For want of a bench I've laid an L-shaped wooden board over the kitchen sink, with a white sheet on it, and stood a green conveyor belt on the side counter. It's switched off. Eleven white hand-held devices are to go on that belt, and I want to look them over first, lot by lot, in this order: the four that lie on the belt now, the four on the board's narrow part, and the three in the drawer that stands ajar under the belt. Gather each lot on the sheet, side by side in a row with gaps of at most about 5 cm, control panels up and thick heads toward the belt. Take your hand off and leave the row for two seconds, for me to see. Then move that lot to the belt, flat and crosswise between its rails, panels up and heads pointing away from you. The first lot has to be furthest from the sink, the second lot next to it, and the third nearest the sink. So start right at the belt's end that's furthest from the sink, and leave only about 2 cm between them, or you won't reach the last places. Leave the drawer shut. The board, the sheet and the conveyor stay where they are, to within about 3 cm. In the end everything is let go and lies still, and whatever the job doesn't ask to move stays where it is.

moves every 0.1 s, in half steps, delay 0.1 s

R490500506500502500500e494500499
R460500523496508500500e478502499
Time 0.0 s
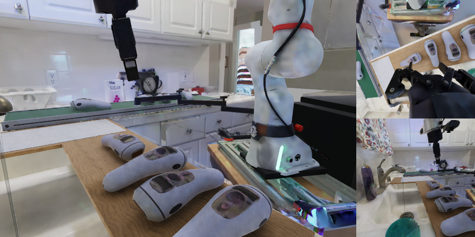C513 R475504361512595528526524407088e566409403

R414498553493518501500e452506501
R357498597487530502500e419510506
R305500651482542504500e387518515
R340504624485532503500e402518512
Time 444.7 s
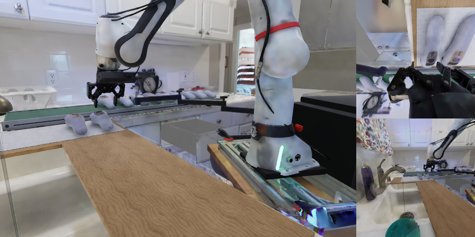C513 R423537467478592531418500443076e535418421

R487482477506502506500
R488482480506502506500
R486482481504502505500
R485482482504502505500
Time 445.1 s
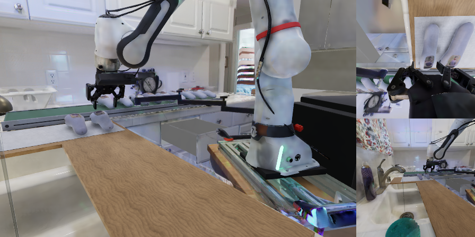C513 R424538462478592532418500443076e536418420

R485482482504502505500
R484482484505502503500
R485480485505502503500
R484480491505502503500
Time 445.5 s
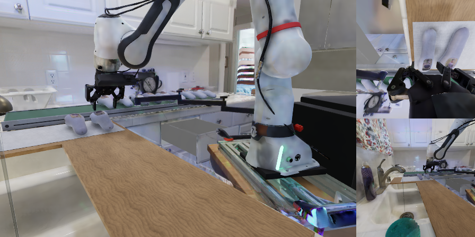C513 R424539459478592532418500443076e536417419

R483478498505504503500
R483478502505504503500
R484478505505504503500
R484478505505502503500
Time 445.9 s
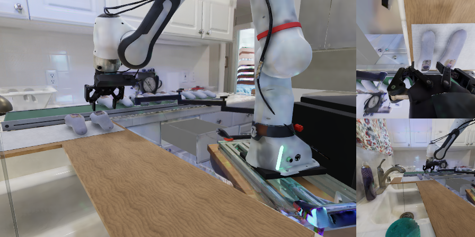C513 R424539458478592533418500443076e536417419

R485478503505502503500
R485480503
R487486502
R489492503
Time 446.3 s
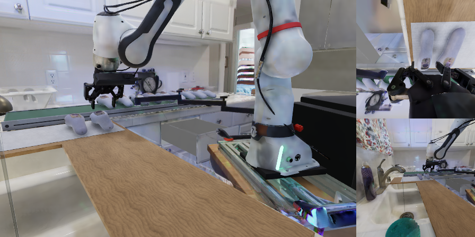C513 R424536458477591534418500443076e537417419

R492498502
R496502503
R496506503
R497506501
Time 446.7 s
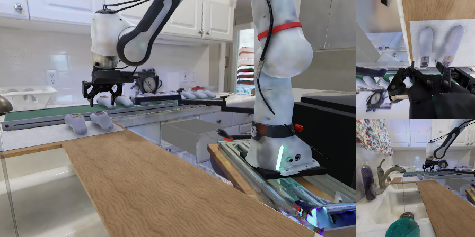C513 R423535459477591535417500444076e537417418

R497506501
R497506501
R497506501
R497506501
R497504501
R496502500
hold
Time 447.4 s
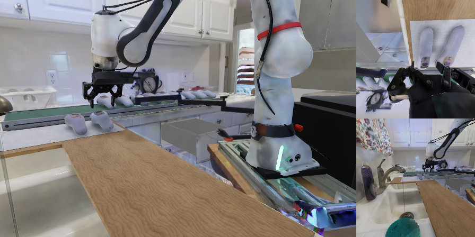C513 R423536459477591535417501444076e536417418

hold
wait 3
R497516501
R495532502
R491548504
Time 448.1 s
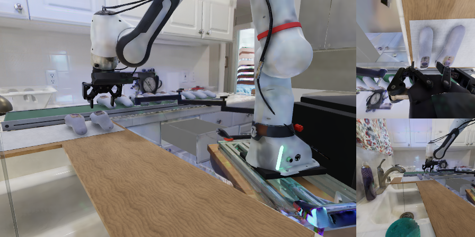C513 R422536459477591535417501444076e536418419

R486556508
R484560512
R483558514
R483556514
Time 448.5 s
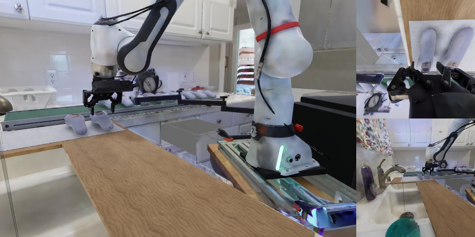C513 R422544460478591535417502444076e531420419

R482556513
R483546511
R484536507
R488520505
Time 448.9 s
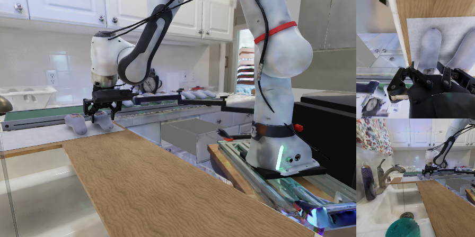C513 R421553462478591535417502444076e526424420

R489508503
R496498500
R499494497
R501496498500502504460
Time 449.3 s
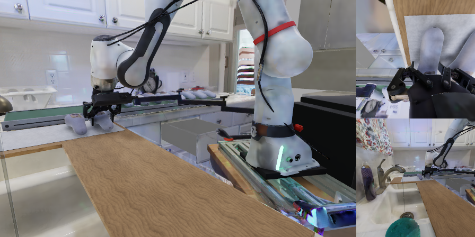C513 R420554462478591535417502444076e524425421

R501496498500502504460
R501496498500502504460
R504496497498500504460
R504496497499500502460
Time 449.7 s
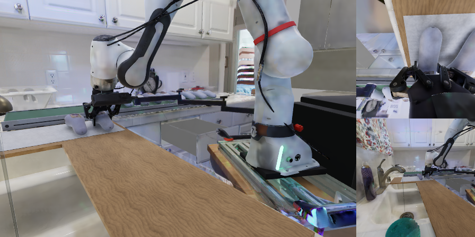C513 R420554462478591535417502444061e524425421

R504496497499500502460
R504496497499500502460
R504496497
R504496497
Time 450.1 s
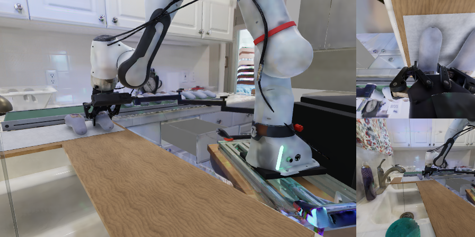C513 R420554462477591535417501444061e524425421

R504496497
R504496497
R503484495
R502472492
R503428495
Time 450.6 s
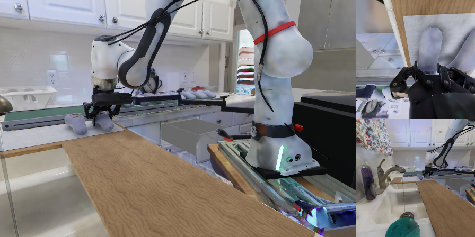C513 R420554462477591535417500444061e525425420

R504384497
R507396499
R510422499
R514460499
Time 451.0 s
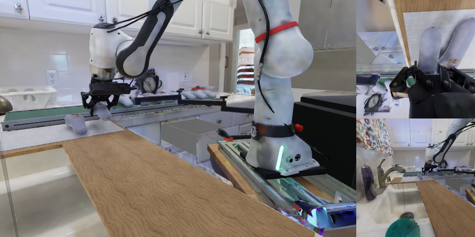C513 R418540462474590536417499445061e530421420

R514490499497498494490
R512502500497498494490
R507500499497498494490
R504496502
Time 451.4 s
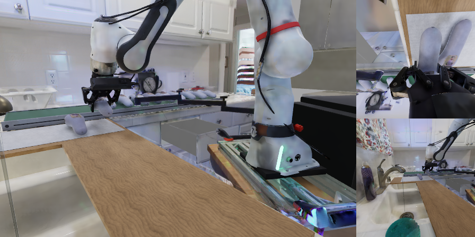C513 R420540461476590535417499444061e532419419

R499492502
R496492503
R495492502
R495494502
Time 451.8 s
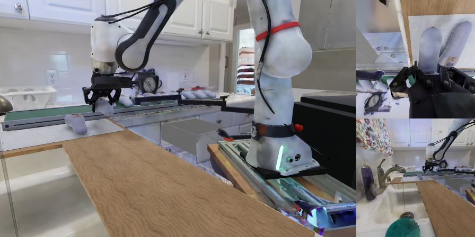C513 R421539461477591534417500444061e533419420

R497498501
hold
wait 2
R486480525
R474458547501500498490
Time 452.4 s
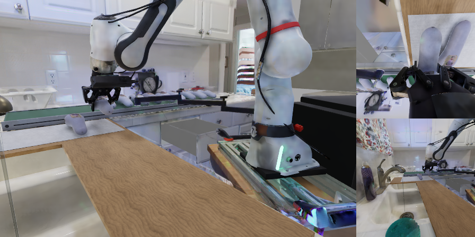C513 R420539461477591535417500444061e533419420

R461450567
R453452577
R449466579503498499490
R448480578
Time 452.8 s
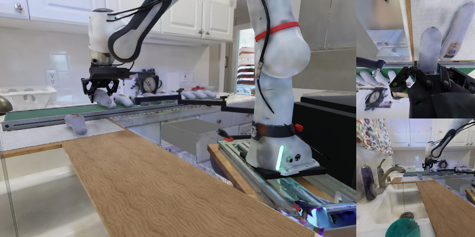C513 R416529472477591535417501444061e533420422

R443492578
R439498578502496496490
R435498581
R434496582
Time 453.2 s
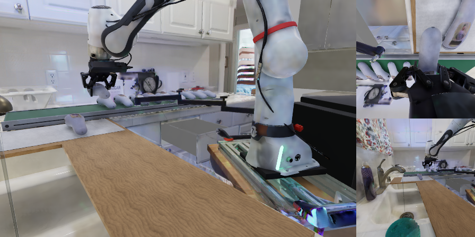C513 R411526482478591536418502443061e530422425

R434494582
R433494584
R433494584501498498490
R433494584
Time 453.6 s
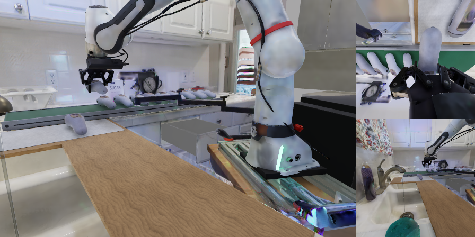C513 R405523493478591536418503443061e524427429

R430502585504498497490
R429510587
R429530584
R430546582501496498490
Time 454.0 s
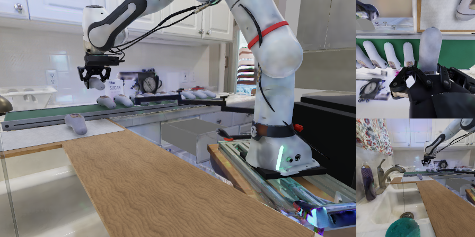C513 R398520506479591536418504442061e518434435

R434568573
R439580565
R450568545
R457568533
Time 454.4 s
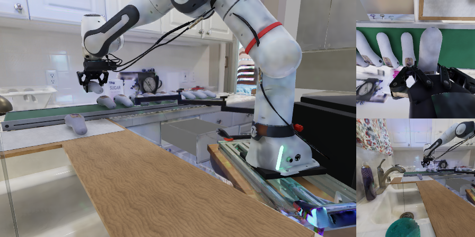C513 R392528515480591536419505441061e512444440

R462562523
R467558518
R472548514
R474544513
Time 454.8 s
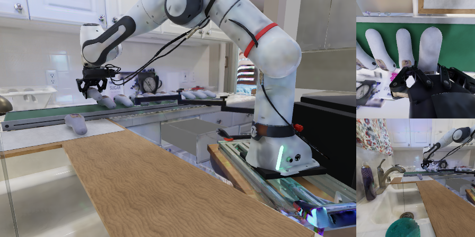C513 R390535518480591535419505441061e508451443

R477540513
R477538513
R478536511
R478534511
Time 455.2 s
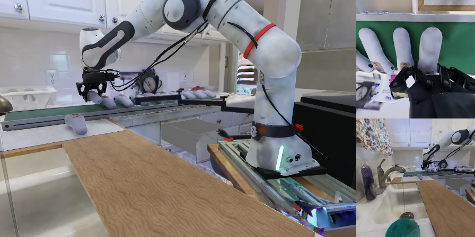C513 R389538519481592535419506442061e507454444

R479534509
R479534509
R479530509
R480524507504498505490
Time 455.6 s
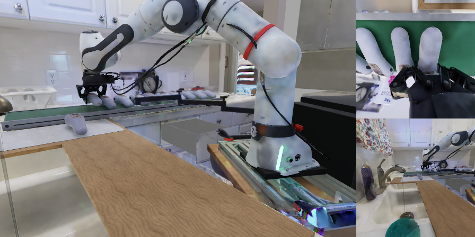C513 R389541519481592535419506442061e506456444

R480520507504498505490
R481518506504498505490
R483518506504498505490
R483516506504498505515
